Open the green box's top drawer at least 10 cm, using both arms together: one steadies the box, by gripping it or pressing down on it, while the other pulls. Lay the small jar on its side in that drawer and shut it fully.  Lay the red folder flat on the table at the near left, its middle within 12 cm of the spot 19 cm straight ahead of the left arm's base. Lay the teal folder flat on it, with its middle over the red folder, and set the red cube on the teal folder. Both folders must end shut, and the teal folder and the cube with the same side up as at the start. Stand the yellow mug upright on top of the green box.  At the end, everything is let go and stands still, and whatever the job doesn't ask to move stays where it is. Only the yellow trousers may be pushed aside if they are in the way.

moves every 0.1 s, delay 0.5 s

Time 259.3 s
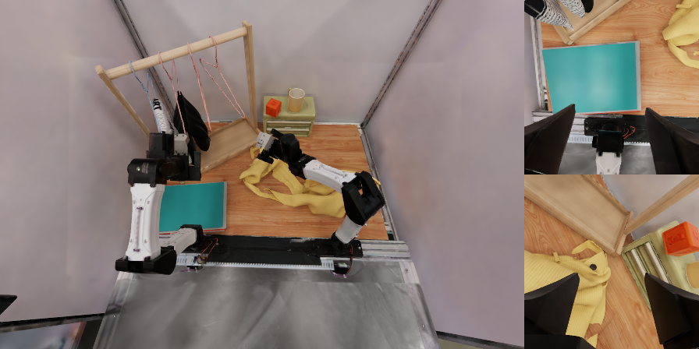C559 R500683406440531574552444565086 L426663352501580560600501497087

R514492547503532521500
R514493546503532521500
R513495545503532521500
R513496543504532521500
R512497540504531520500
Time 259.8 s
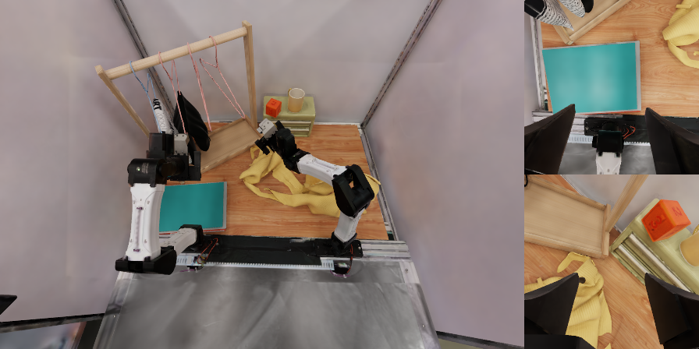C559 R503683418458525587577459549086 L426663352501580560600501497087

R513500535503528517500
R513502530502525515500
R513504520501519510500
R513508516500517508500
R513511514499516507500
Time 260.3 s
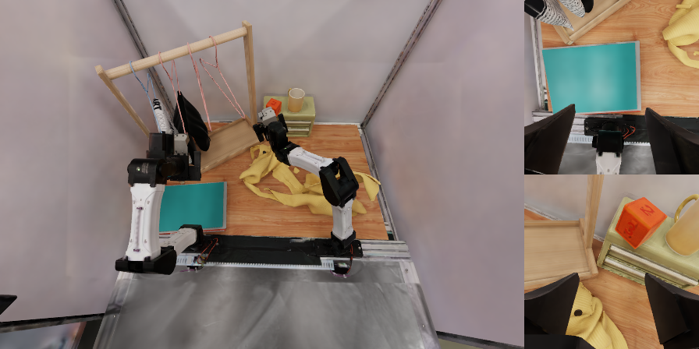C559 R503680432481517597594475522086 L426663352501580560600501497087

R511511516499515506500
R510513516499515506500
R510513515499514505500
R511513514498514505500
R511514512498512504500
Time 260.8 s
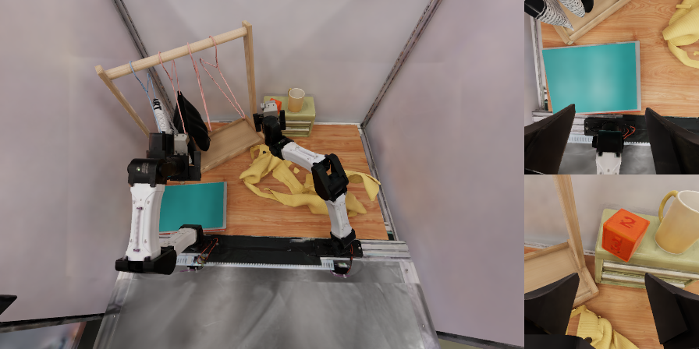C559 R504678440498511599599489503086 L426663352501580560600501497087

R511513509498511503500
R510514506498509501500
R509514505498508500500
R509514505499507500500
R509513506499507500500
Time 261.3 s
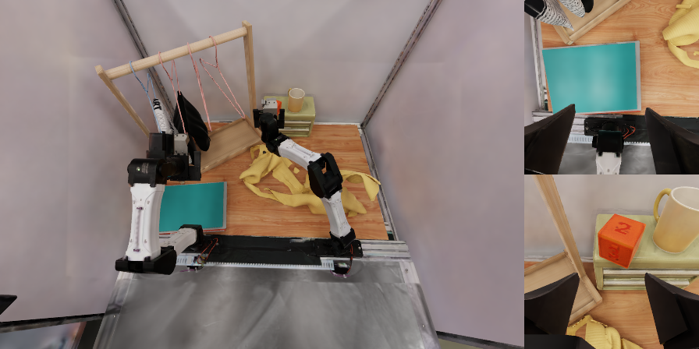C559 R504677444507511599600496494086 L426663352501580560600501497087

R508512505499506500500
R505507503499504500500
R504501501
R502496500
R501495500
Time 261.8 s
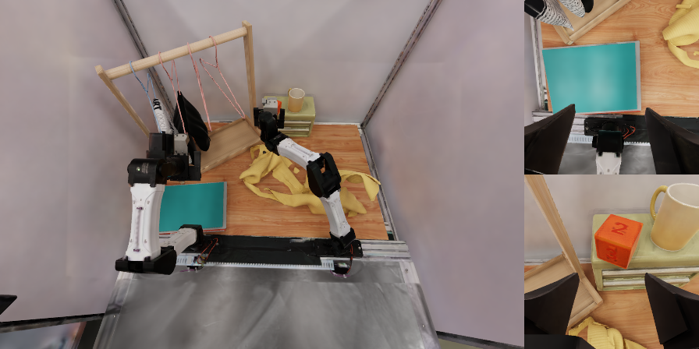C559 R505678445510511599599498490086 L426663352501580560600501497087

R501496500
R501497500
R500497500
R500498500
R500498500
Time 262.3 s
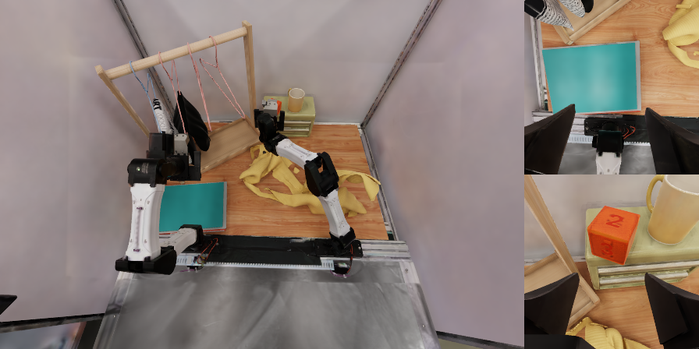C559 R506681446515513598599498485086 L426663352501580560600501497087

R500497500
R500498500
R500497500
R500498500
R500498500
R500498500
R502499513503500500500
R503501526505501499500
R504502536506501499500
R504511540505501498500
R502520527502500497500
R499519522501499496500
R497513519502498497500
R495507520503498498500
R497509516502498498500
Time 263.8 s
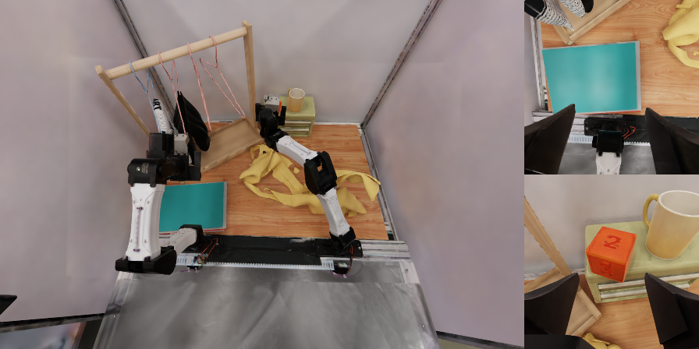C559 R508677453517507598599501483086 L426663352501580560600501497087

R499513514
R499516512499499497500
R498516513499499497500
R498518512499499496500
R498520512498499496500
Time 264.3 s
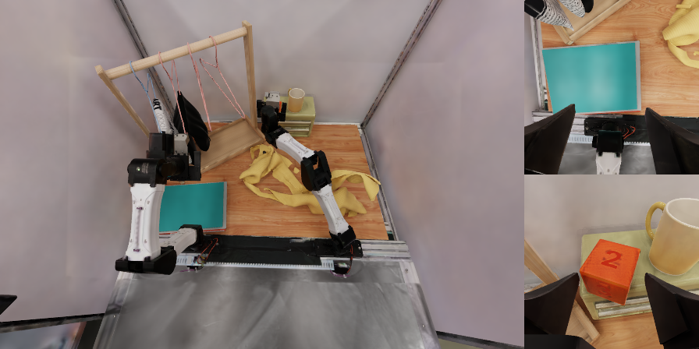C559 R509678461517504598599501483086 L426663352501580560600501497087

R499521511498499496500
R498521510497499496500
R498521507497499496500
R497520505497499496500
R497520503497499496500
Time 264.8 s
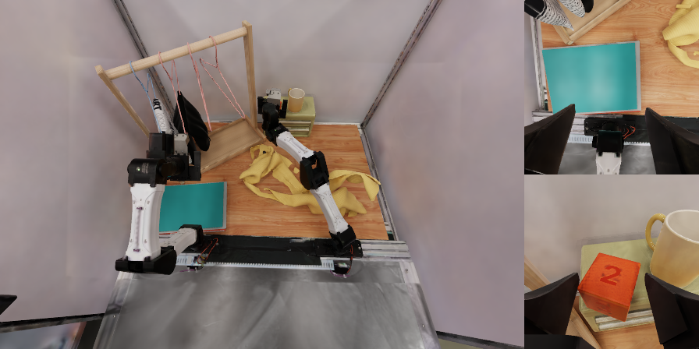C559 R510677465518500598598502482086 L426663352501580560600501497087

R497520502497499496500
R497519502497499496500
R497519502497499496500
R497519502497499497500
R497514501498499498500
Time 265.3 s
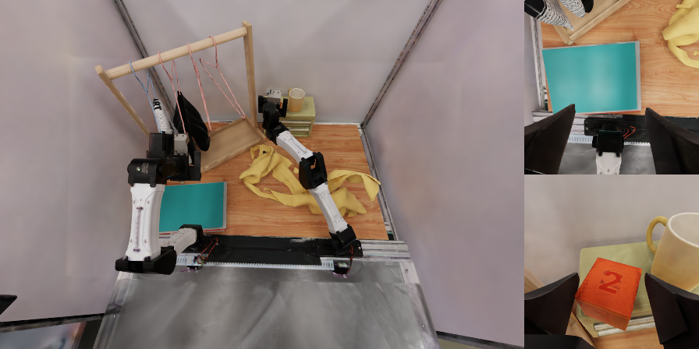C559 R511677468518500598598502482086 L426663352501580560600501497087

R498507500
hold
R500498499
R500498499
R500498499
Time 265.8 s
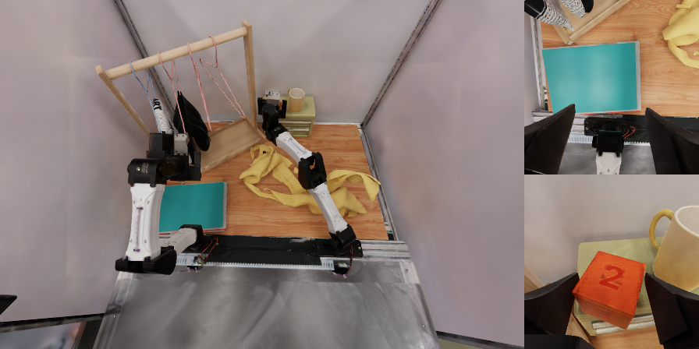C559 R510681468517501599599499483086 L426663352501580560600501497087

R500498499
R500497499
R500494500
R500492500
R500491500
R500491500502500501460
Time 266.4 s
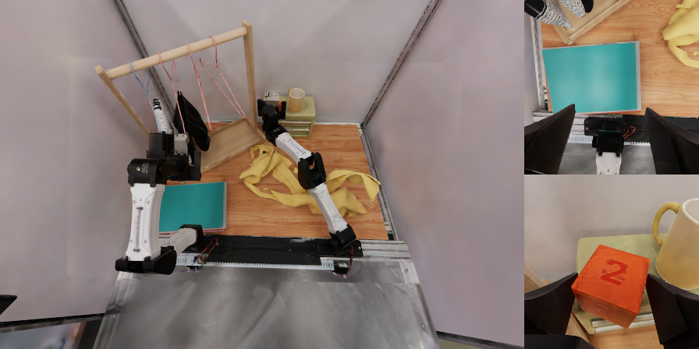C559 R510683468517502599599497483086 L426663352501580560600501497087

R500492500501500501460
R500492500501500501460
R500492500501500501460
R500492500501500501460
R500493500
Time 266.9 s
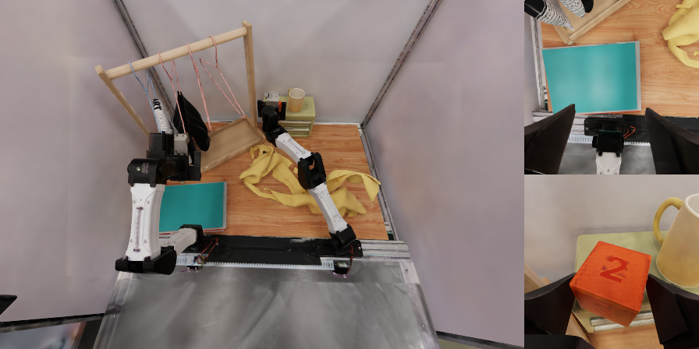C559 R510685468517503599599497483081 L426663352501580560600501497087

R500493500
R500495499
R500497499
hold
hold
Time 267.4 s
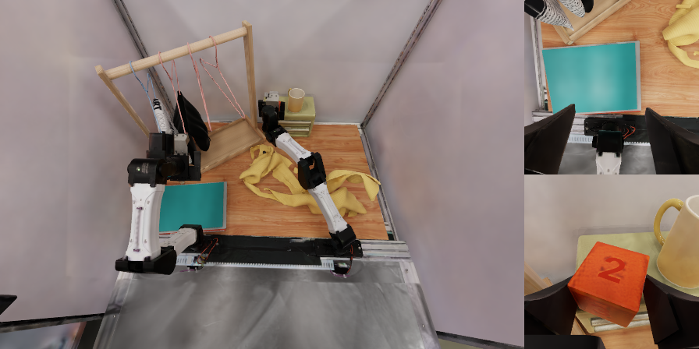C559 R510684468516503599599497484076 L426663352501580560600501497087

R500489498
R500479497
R500469492
R500460488
R500470489
R501477492
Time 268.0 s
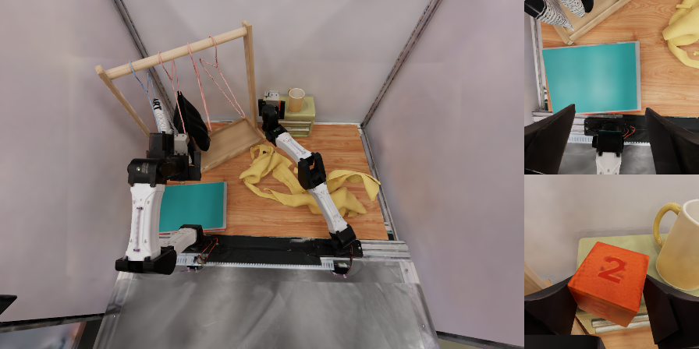C559 R510683469516502599599497484076 L426663352501580560600501497087

R500485494
R499493496
R499495496
R499493496
R499493496
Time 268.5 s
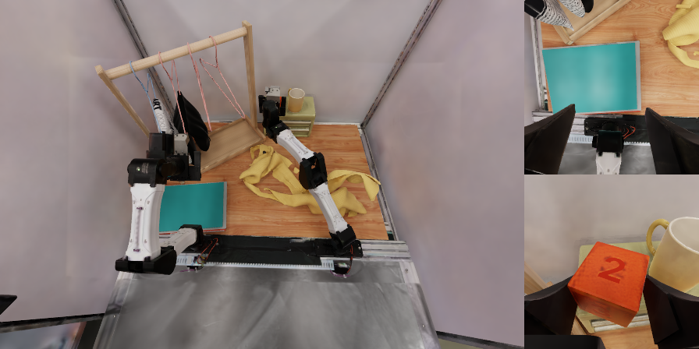C559 R510675467516502599599497484076 L426663352501580560600501497087

R499493497
R500494497
R501498499
R501503500
R501506501
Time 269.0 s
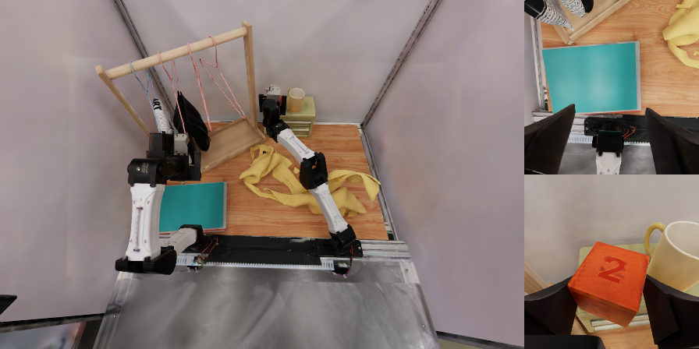C559 R511674467516503599599497484076 L426663352501580560600501497087

R501507501
R500506501
R500505501
hold
hold
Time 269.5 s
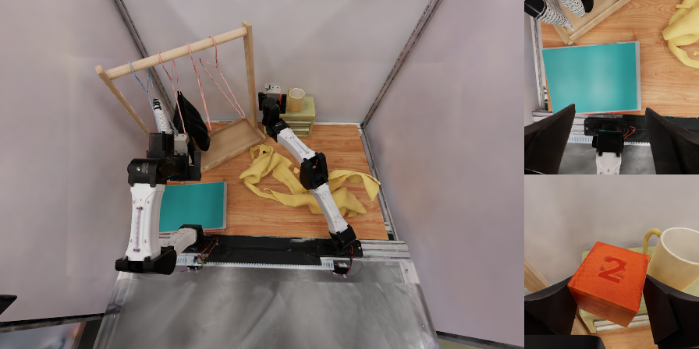C559 R510671466516501599599498484076 L426663352501580560600501497087

R499501486500494500490
R498501471500487500490
R497498465500484501490
R492476462506480505490
R486464463510478509490
R486472465508479508490
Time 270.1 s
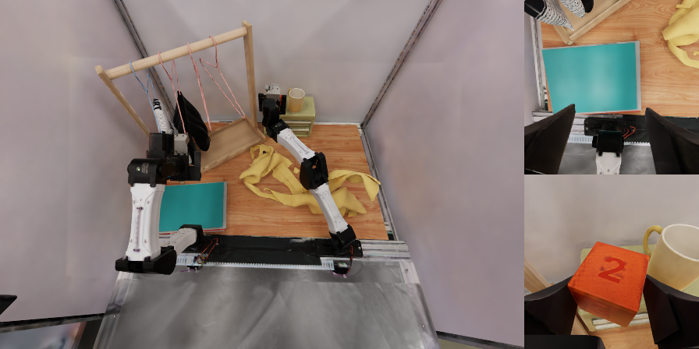C559 R510673465516503599599497484076 L426663352501580560600501497087

R483482464506478506490
R479490464505477505490
R479499463503478503490
R476502461503478503490
R474501460504478504490
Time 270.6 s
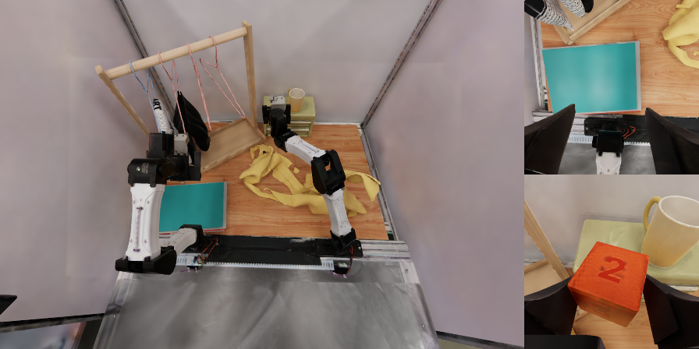C559 R513677450501509600600494500076 L426663352501580560600501497087

R474501458504478504490
R474502457503478503490
R474502458503479503490
R474503458503479503490
R478501469504483503490
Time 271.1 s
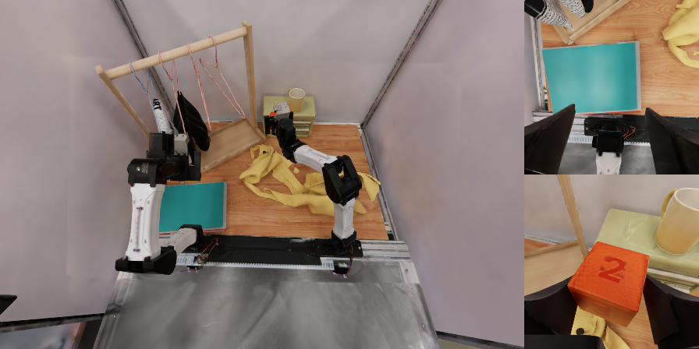C559 R510678435479509597598496521076 L426663352501580560600501497087

R477503469503484503490
R476504468503484503490
R474507461503482502490
R477503470503485502490
R475502472503486503490
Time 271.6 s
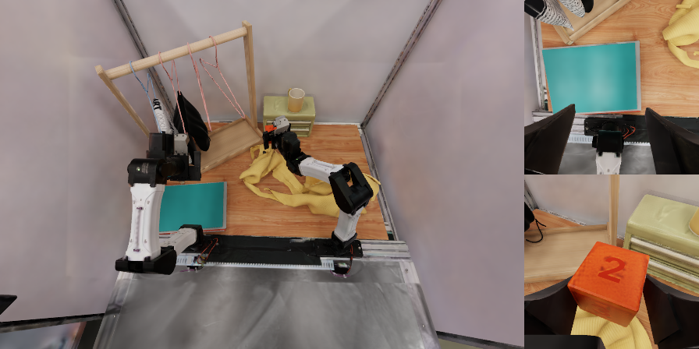C559 R504682419458510590591498542076 L426663352501580560600501497087

R473503472503486503490
R471508466503485502490
R465511462502485501490
R463510464502485502490
R462508466503486502490
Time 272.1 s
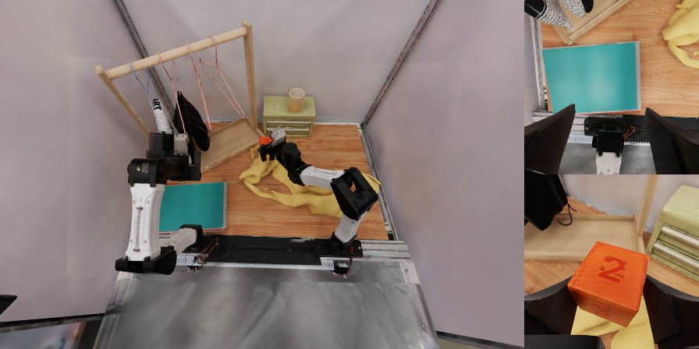C559 R497687406444511582582499557076 L426663352501580560600501497087

R473506478503490502490
R472512480502491501490
R469518480501492500490
R463525476500491499490
R468526481499493498490
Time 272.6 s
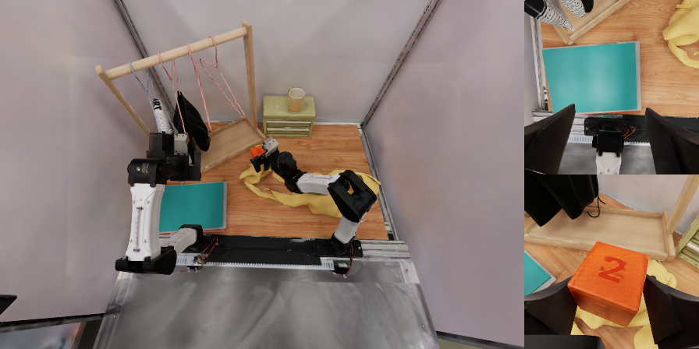C559 R487691394432511573573500568076 L426663352501580560600501497087

R469524483499494498490
R469519485500495499490
R463518483501494500490
R467514487501495501490
R465513485502494501490
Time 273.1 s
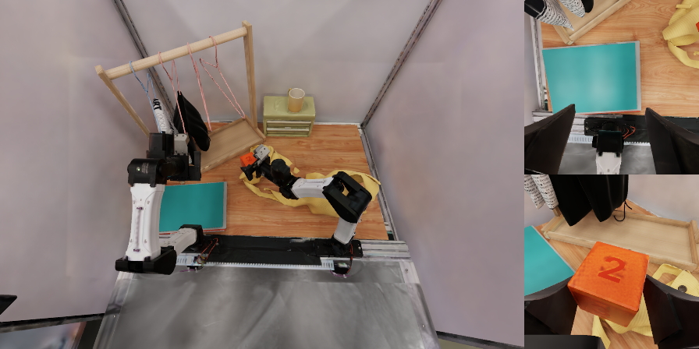C559 R476692383424509564564500577076 L426663352501580560600501497087

R465512486502494501490
R459513483502494502490
R466512486501495502490
R465515483501494501490
R466516484501494501490
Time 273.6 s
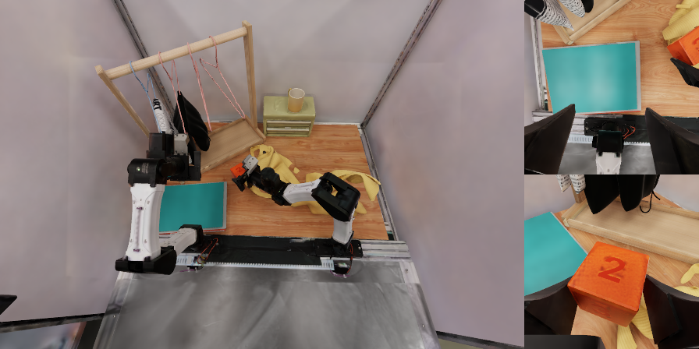C559 R465699374419513557557500582076 L426663352501580560600501497087

R459516482501494501490
R467515486501495501490
R466517483501494501490
R465518484500495500490
R461519484500494501490
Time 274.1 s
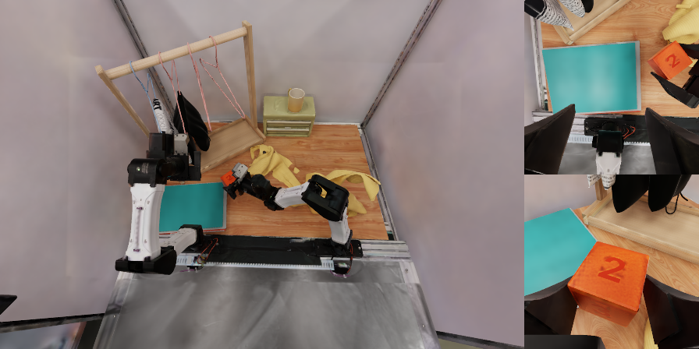C559 R455703367414513550550499586076 L426663352501580560600501497087

R457523483500494500490
R456527481500494500490
R462527486500495499490
R462529487500496498490
R463529488499496498490
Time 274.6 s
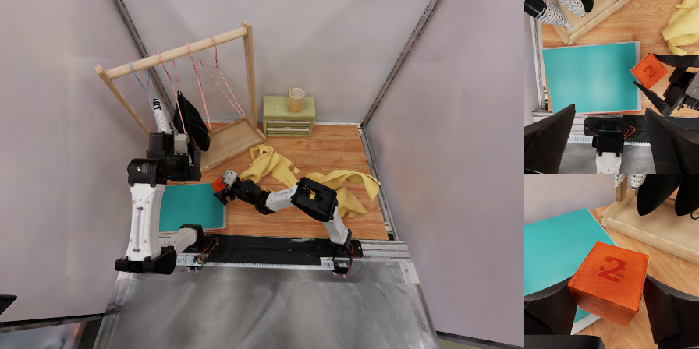C559 R445706361411512545545499589076 L426663352501580560600501497087

R466527491500497498490
R470530490499497497490
R475533491499498496490
R478532493499498496490
R481530495499498497490
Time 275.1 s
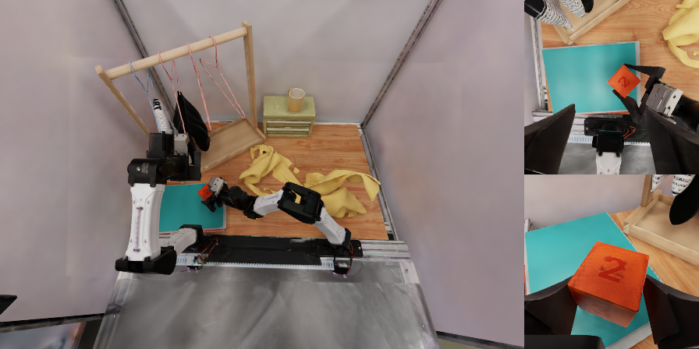C559 R428710353408510537538499593076 L426663352501580560600501497087

R488530497499499497490
R492530498
R495530499
R495529499
R495527499
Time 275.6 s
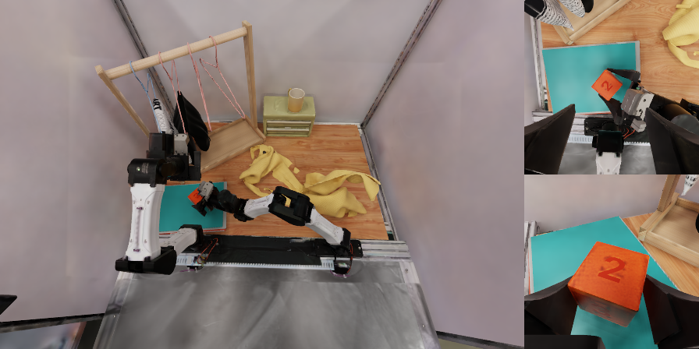C559 R418714350406509534534500594076 L426663352501580560600501497087

R495524499
R494519499
R494515499
R494512499
R494510499
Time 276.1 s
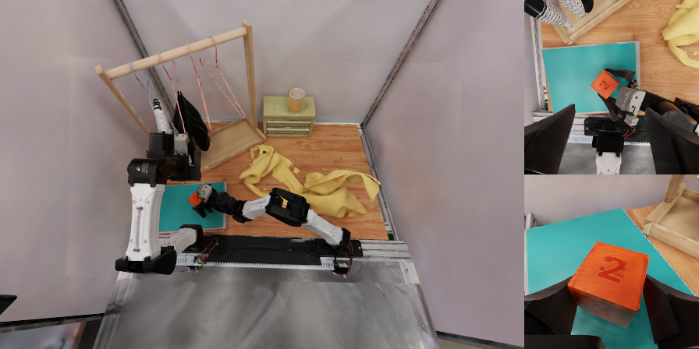C559 R417719350407512534534499594076 L426663352501580560600501497087

R494510499
R494511499
R495511499
R498508499
R499504500
